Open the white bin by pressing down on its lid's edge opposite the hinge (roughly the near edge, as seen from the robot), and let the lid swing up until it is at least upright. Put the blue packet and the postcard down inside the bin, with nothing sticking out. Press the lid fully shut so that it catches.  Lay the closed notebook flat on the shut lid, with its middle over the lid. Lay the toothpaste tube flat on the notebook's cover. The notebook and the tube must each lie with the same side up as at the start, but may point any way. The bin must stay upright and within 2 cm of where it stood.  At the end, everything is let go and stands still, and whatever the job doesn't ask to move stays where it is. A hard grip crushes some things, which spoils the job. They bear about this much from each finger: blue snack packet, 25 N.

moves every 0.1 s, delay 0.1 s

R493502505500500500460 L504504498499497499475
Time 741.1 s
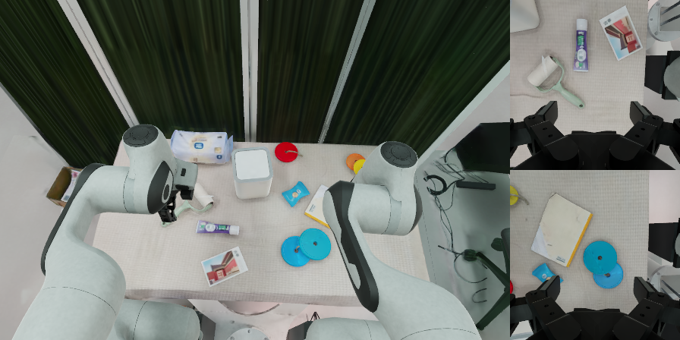C561 R570715334499600502490502401085e562631214 L447717340502600496493497400085e437630225

R486505510500500500460 L507509496499495498475
R476508518500500500460 L512515493498492497478
R473509521500500500460 L515517493498490496488
R472509521500500500460 L516517493497490496500
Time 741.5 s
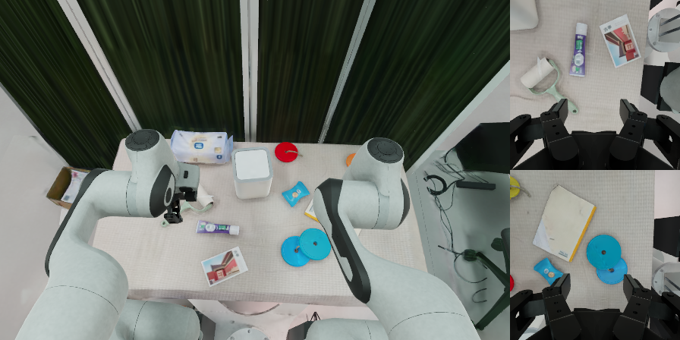C561 R563717338499600502490502401057e562628219 L450722338506600494502494400061e437630225

R472509520499500500460 L516517494497490496500
R472509521499500500460 L516518494497490496500
R472509522500501500468 L516519493498490496500
R482506514500501500478 L510512495499494497500
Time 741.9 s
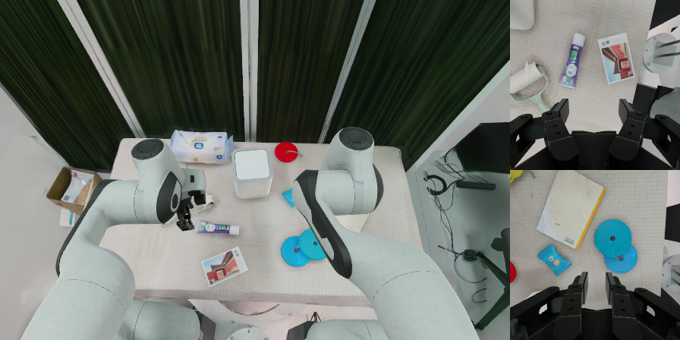C561 R552721347499600501490501401017e562625230 L457729335513599491517489402060e437629226

R482506513500500500487 L511511496498494498500
R477506517 L514513494497491497500
R469510522 L517519492496490496500
R480508515 L510514496498493497500
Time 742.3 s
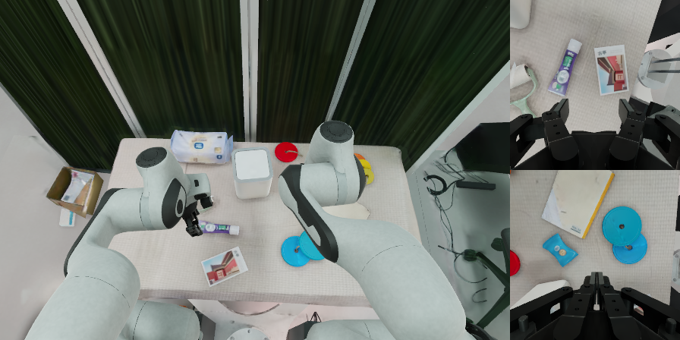C561 R543724353499600501490501401001e561623239 L462734332518598489528484405060e437629228

R483505514 L510511497497494498500
R478505516 L514514495496491497500
R469510522 L517519492496490497500
R481508516 L510513495498494498500
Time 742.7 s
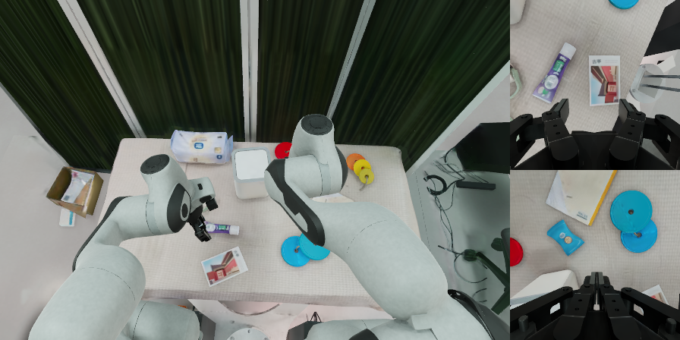C561 R533727360499600501490501401001e560622248 L467740329524596486538478410060e437627231

R485506515 L511511495497494498500
R479505516 L514514495496491497500
R469510521 L516520493495490497500
R480508516 L511513496497494498500
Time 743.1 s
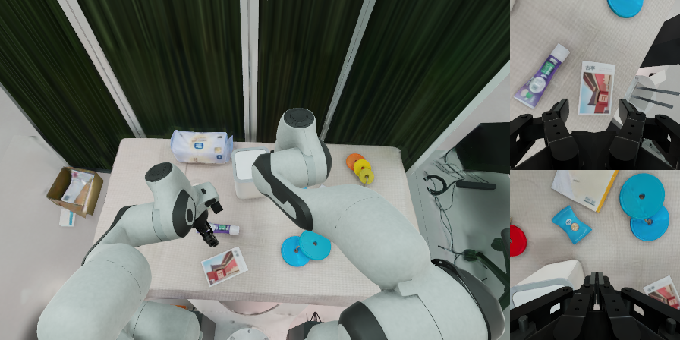C561 R524730367499600501490501401001e559622258 L471746326529594484548471417060e437626234

R484506515 L511510496497494498500
R479506516500500499499 L514513494496491497500
R469510521 L516520492495490497500
R480508516 L510514496497494498500
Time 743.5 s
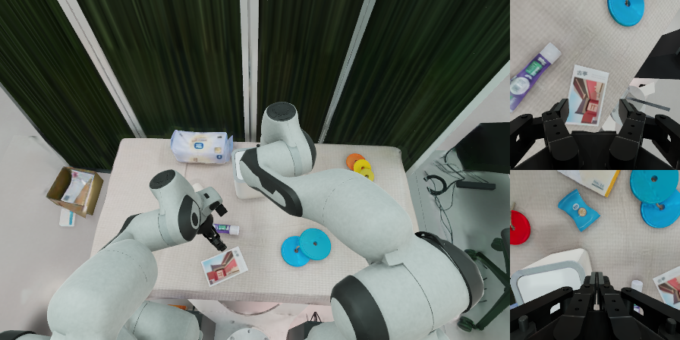C561 R515733373499600501490501401001e557624269 L476752323534592482556464425060e438625239

R484505515 L511512496497494498500e507497514
R480506516 L514514494495491497500e508497517
R470510521 L516520491494490497500
R476510519 L518523492493489497500
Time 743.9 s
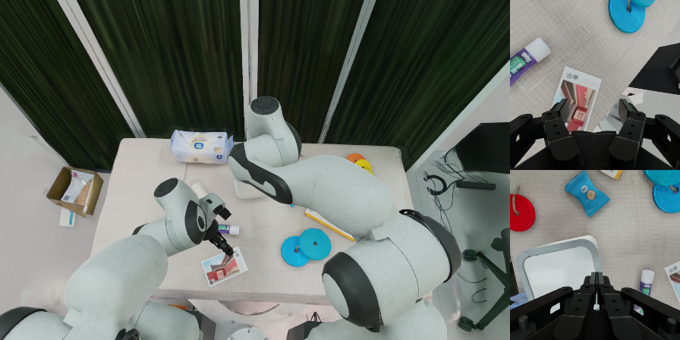C561 R506736380499600501490501401001e555627278 L481758320540589480563457435060e440623246

R486504513 L520522491492489497500
R492501506 L516518493494492498500
R496501502 L513513497496493498500
R499501501 L512510497496494498500
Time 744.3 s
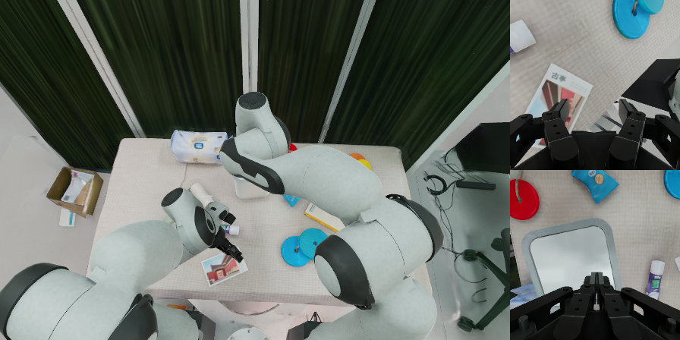C561 R500738385500600501490501401001e553631286 L488766317546586476570449450060e443622258

L510512495496495499500
L508510498497496499500
L507507499498496499500
L505505498498497499500
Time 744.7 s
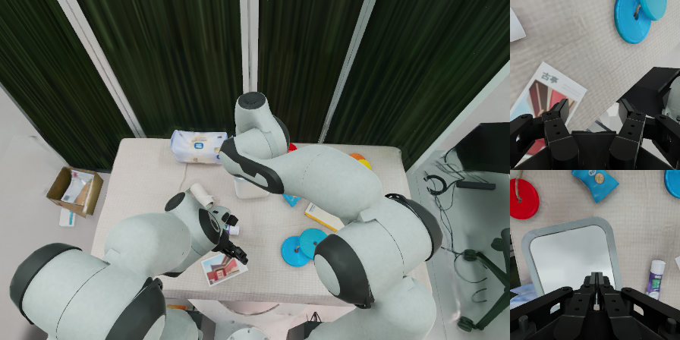C561 R500738385500600501490501401001e553631286 L491770315549583475572445458060e445622264

L505505498499498499500
L505505499498498499500
L505507499498498500500
L505507499498497500500
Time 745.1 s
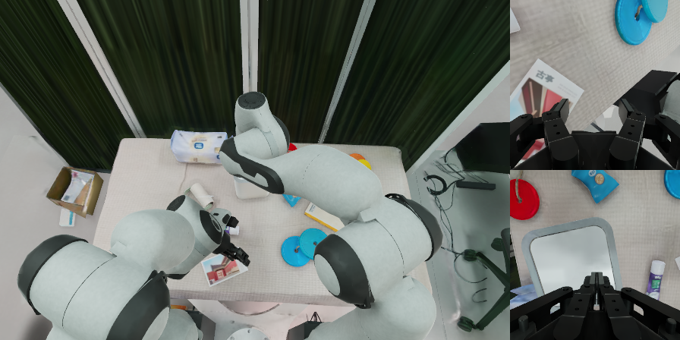C561 R500738385500600501490501401001e553631286 L493772314551582475573443462060e446622267

L504504499
L502501500
hold
hold
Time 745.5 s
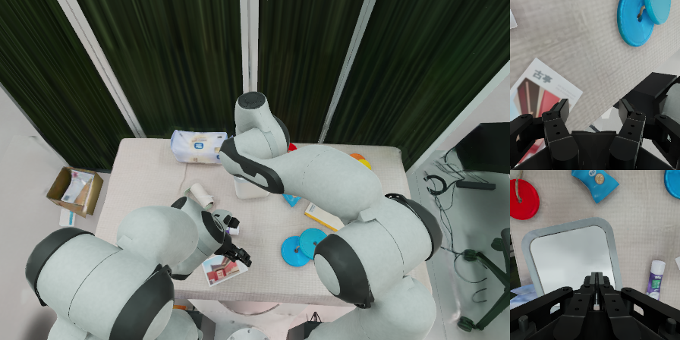C561 R500738385500600501490501401001e553631286 L494773313552582475574442465060e447623270

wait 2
R501507499 L504507499500501500500
R503514499 L507514498
R504520499 L508522497500502500500
R504518499 L507521499
R503513499 L506517500
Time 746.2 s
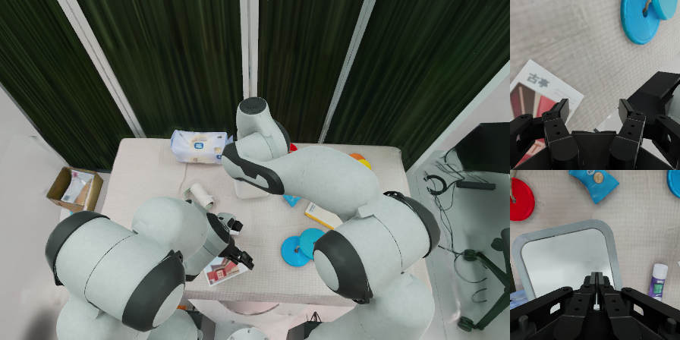C561 R501744384500600500490500401001e553632288 L496779312551582473573442463060e451624277

R502508499 L504512500501501500500
R502506500 L502510500
R501506500 L500509500
R501506500 L500509500
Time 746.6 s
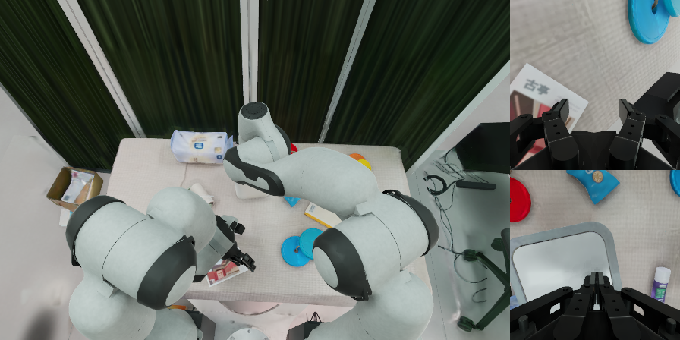C561 R502747384500600500490500401001e553632289 L498784312551582473573443462060e454627284

R500506500 L500509500
R500506500 L497507500
R500506500 L493504499
R500507500 L492502499
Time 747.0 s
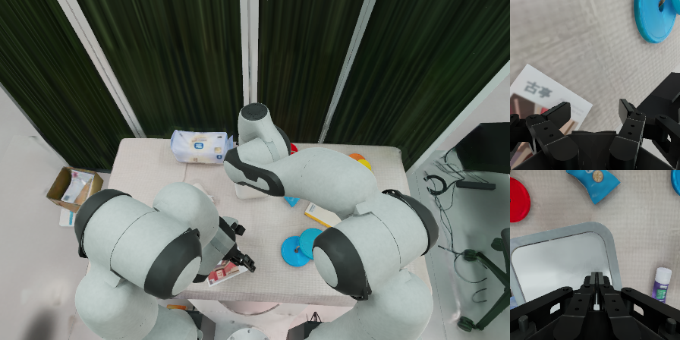C561 R502748384500600500490500401001e553632289 L497786312551582473573443462060e455628288

R500507500 L495501499
R500507500 L498500499
R500506500
R500506500
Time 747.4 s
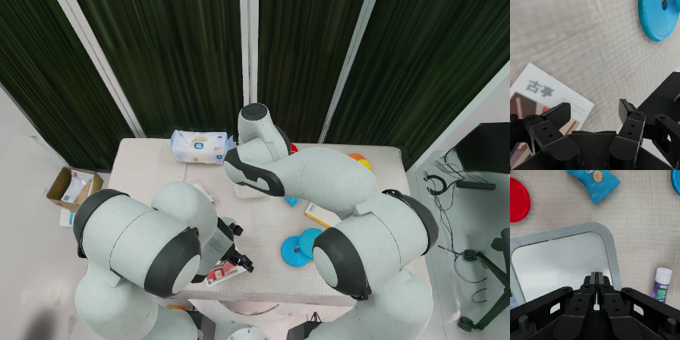C561 R502748384500600500490500401001e553632289 L496787312551582473573443462060e455628288

R500506500
R500506500
R500506500
R500506500
R500506500
R500506500
R500506500
R500506500
R500506500
R500506500 L494500499
R500506500 L489501498
R501497498 L485500497
R501488496 L486500497
R502477489 L489499498
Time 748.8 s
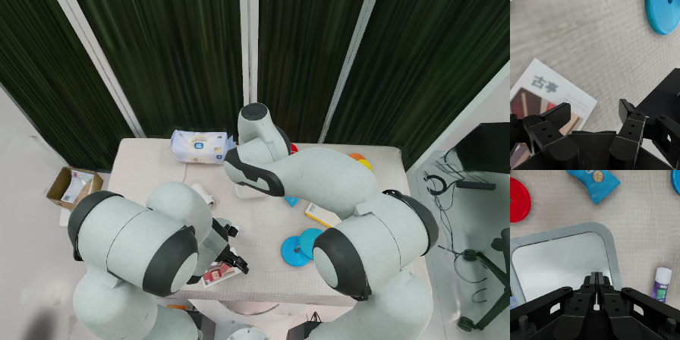C561 R502747384500600501490501401001e553632288 L491787310551582473573443462060e453628288

R503469481 L491500498
R503469479 L492500498
R510479482497497503540 L489500498
R516489484495495505540 L487500498
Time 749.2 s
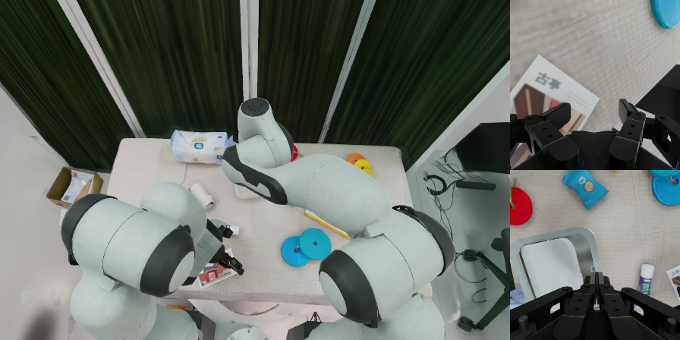C561 R503735377500600500491500400003e555627279 L487787309551582473573443462060e452627287

R525504496494493508540 L487500498
R526514505495491510540 L488500497
R521516509495493509540 L492500498
R521515510496493509540 L492500499
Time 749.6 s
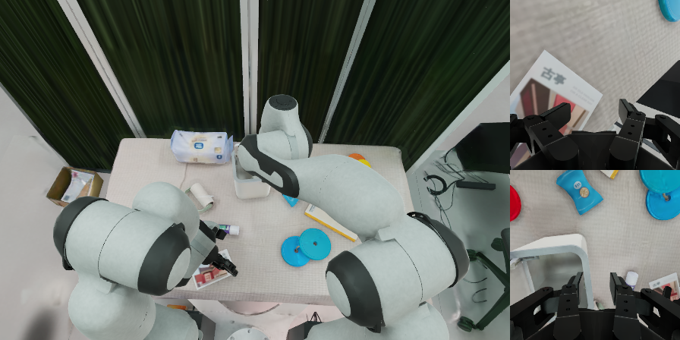C561 R513737376490599492502492400037e557627278 L482787308551582473573443462060e450627286

R520512509495491510540 L491500499
R523512509495492510534 L490500499
R524515512496492510525 L491500499
R522515510496491511515 L491500499
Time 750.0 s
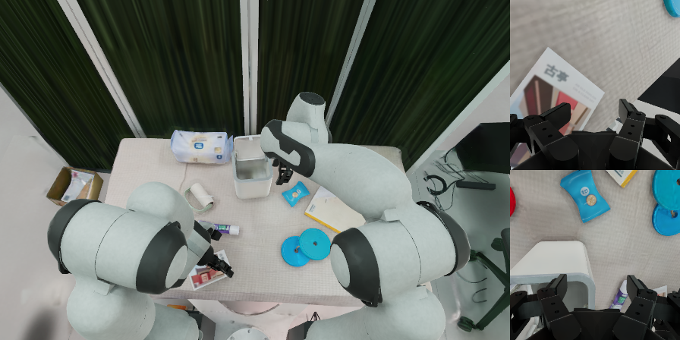C561 R523743380478596483515486402074e561630285 L479787307551582473573443462060e448626286

R521512508496493510506 L491500499
R523514511497493510500 L490500498
R521515511497492511500 L491500498
R520515509497493511500 L491500499
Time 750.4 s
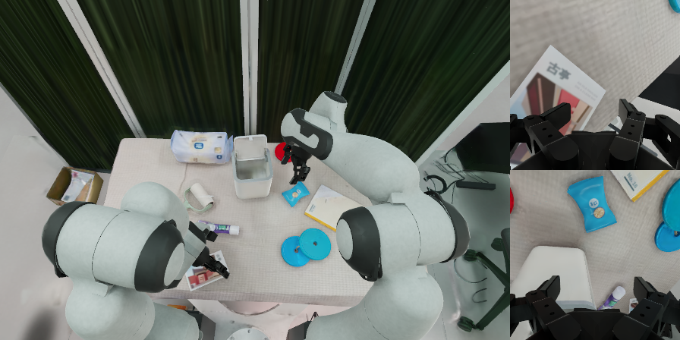C561 R532750383467591475529485405085e566634294 L475787307551582473573443462060e447626285

R522517510497493511500 L491500499
R520518510498492512500 L490500499
R518517509498493510500 L491500499
R520520510498494511500 L491499499
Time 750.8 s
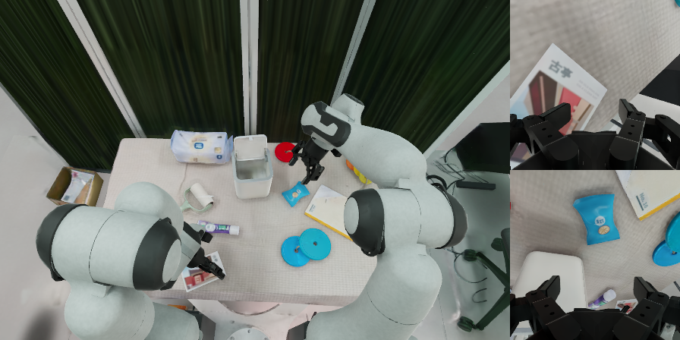C561 R541758387456583467541487410085e573642304 L471787306551582473573443462060e446626285

R518520509498493512500 L490500499
R516519509498494511500 L490500499
R518522509498494511500 L490500499
R516521509499493512500 L490500498
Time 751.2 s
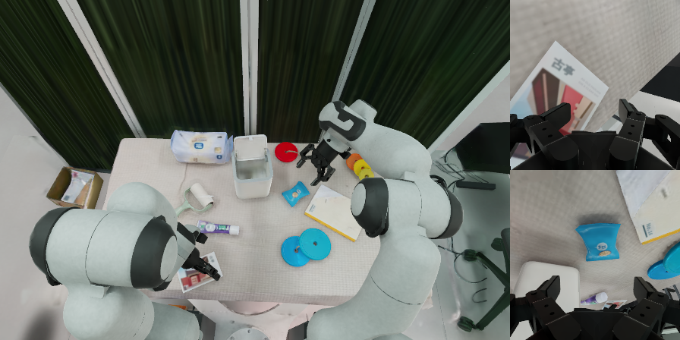C561 R550767390446574460551492415085e581654314 L467787305551582473573443462060e444626285

R514519508499495511500 L491500499
R512517506499497508500 L490500499
R508510505500496506500 L488500499
R503505504500497503500 L485500498
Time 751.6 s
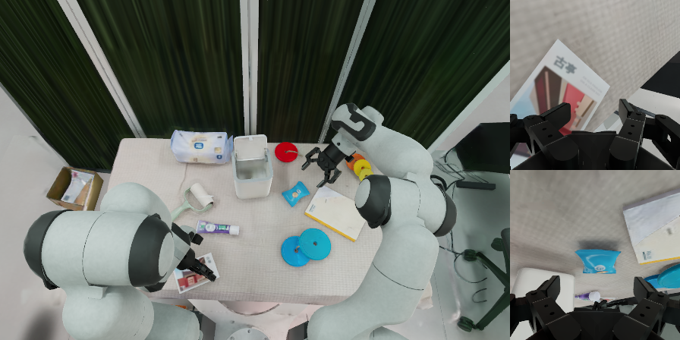C561 R555774392439566456558498418085e587666320 L464787304551582473573442462060e442625284

R501502502 L485500497
L486500498
R499498499 L486500498
L486500498
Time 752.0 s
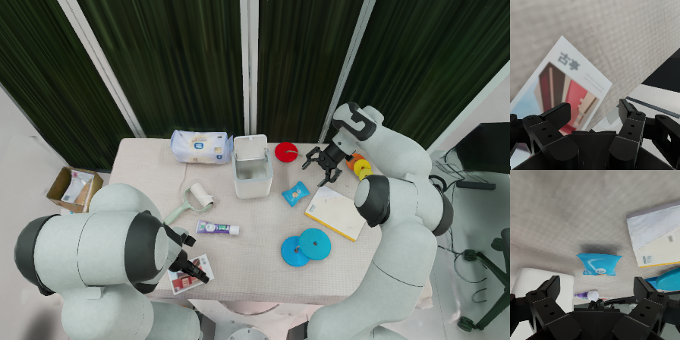C561 R556775393438564454559499419085e587670321 L458787303551582473573442462060e440625284

L486500498
L486500498
L486500498
L486500498
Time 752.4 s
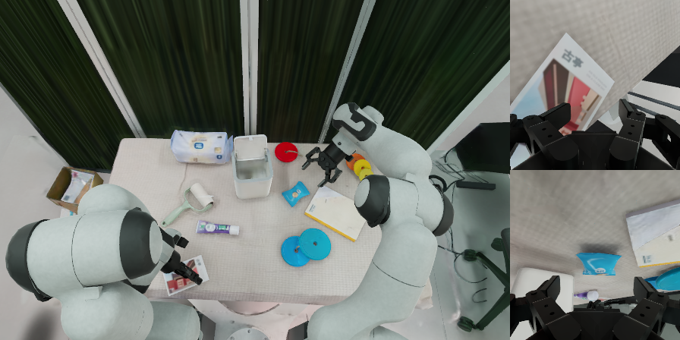C561 R556775393439564454559499419085e587669321 L452787301551582473573442462060e437625284

L486500498
L485500498
L485500498
L485500498
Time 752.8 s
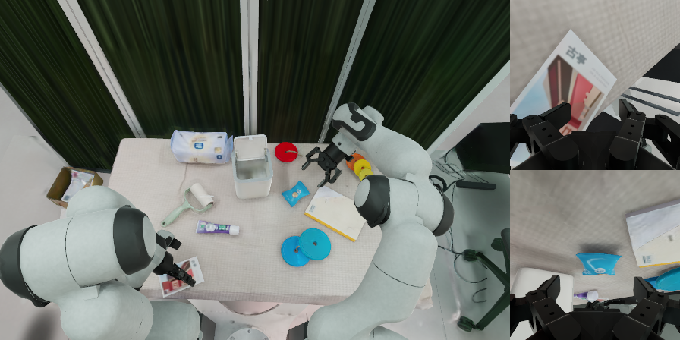C561 R556775392439564454559499419085e587669321 L447787300551582473573442462060e435625283

L486500498
L486500499
L485500499
L485500499
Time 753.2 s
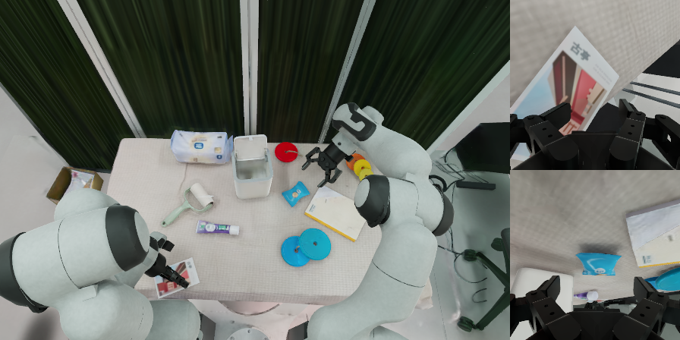C561 R556775392439564454559499419085e587669321 L441787299551582473573442462060e433625282

L485501498
L485501498
L484501498
L484501499
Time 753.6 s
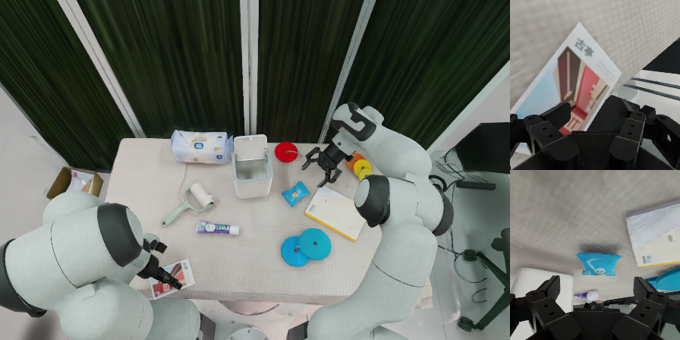C561 R556775392439564454559499419085e587669321 L436787297551582473573442462060e431625282

L485501498
L485501498
L484501498
L484501498
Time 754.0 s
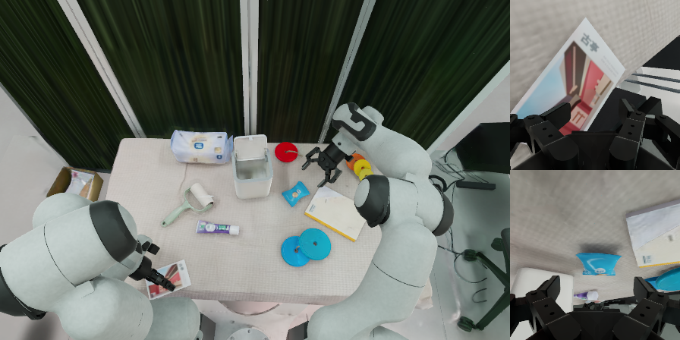C561 R556775393439564454559499419085e587669321 L430787296551582473573442462060e428626282

L484501498
L484501498
L484501498
L484501498
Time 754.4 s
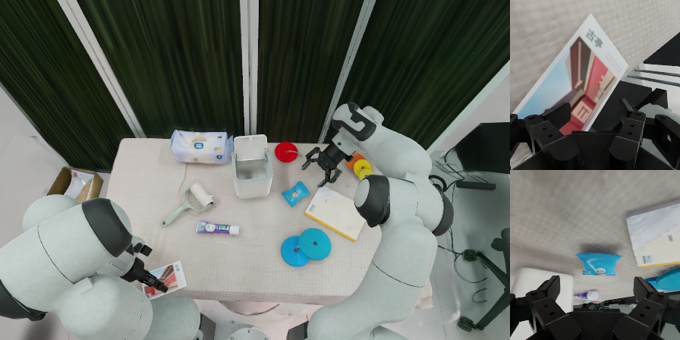C561 R556775393439564454559499419085e587669321 L425787295551582474573442462060e426626282

L484501498
L484501498
L486501498
L490501499
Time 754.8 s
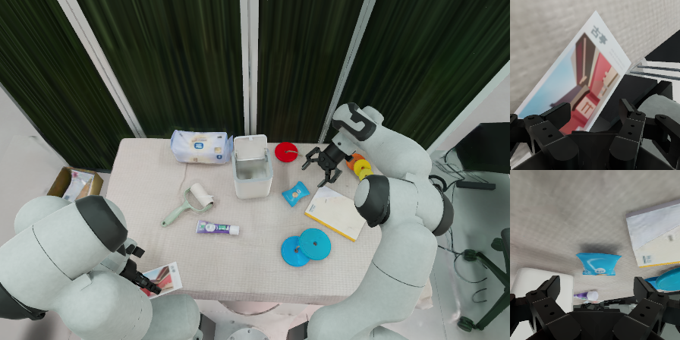C561 R556775393439564454559499419085e587669321 L419787294551582474572442462060e425626283

L491501500
L491501500
L489501499
L491501500
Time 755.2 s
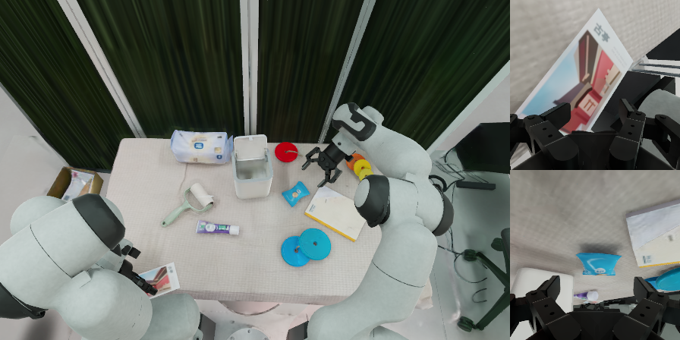C561 R556775393439564454559499419085e587669321 L416787293551582473572442462060e424627283

L492501500
L493501500
L494501500
L496501501
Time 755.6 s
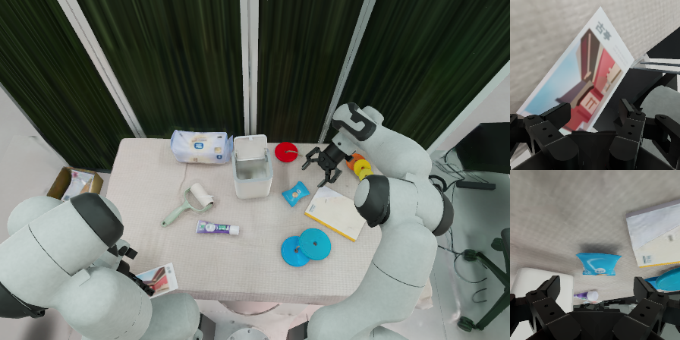C561 R556775393439564454559499419085e587669321 L414787293551582473572442462060e423627284

L497501501
L497501501
L497501501
L497501501
L498500501
hold
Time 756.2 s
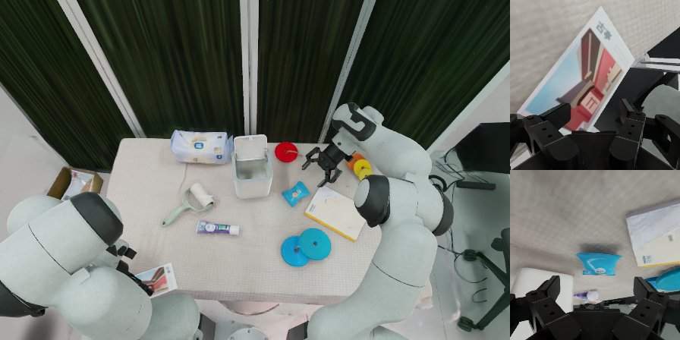C561 R556775393439564454559499419085e587669321 L414787293551582473573442462060e423627284

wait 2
L500494500
L500488500
L499482498498496499500
L497481496495493499500
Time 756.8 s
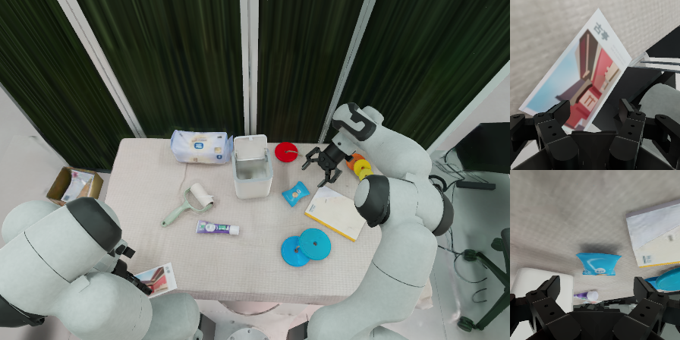C561 R556775393439564454559499419085e587669321 L413784293551582474573443463060e423626280

L492489493492489499500
L490496492491485499500
L489502490490484498500
L488502492490484498500
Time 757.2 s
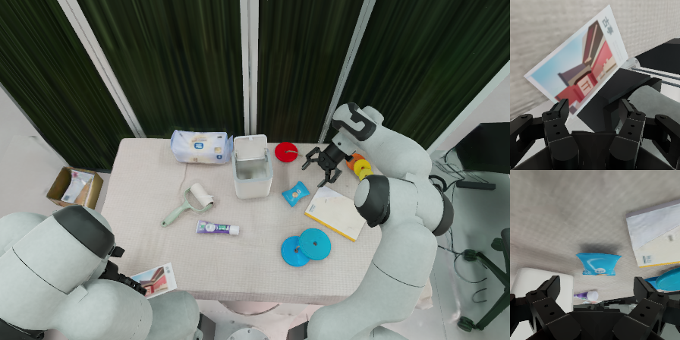C561 R556775393439564454559499419085e587669321 L409780290557578475578439485060e422625276

L488501494490485499500
L489500493490484499500
L491503492491484498500
L491505494492486498500
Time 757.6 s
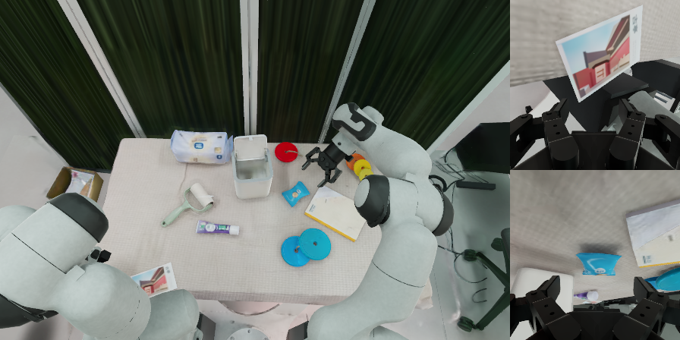C561 R556775393439564454559499419085e587669321 L404781286563574478577438513060e418628283

L498513499495491499500
L505519503497496499500
L514520505
L516518506
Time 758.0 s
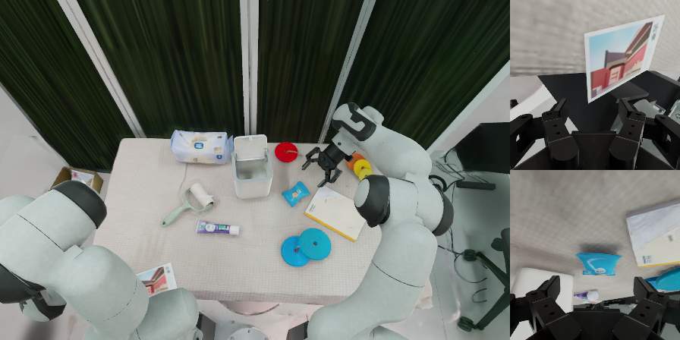C561 R556775393439564454559499419085e587669321 L404787285567572479574438526060e414633291

L519511508
L522508506
L518506504
L512505504
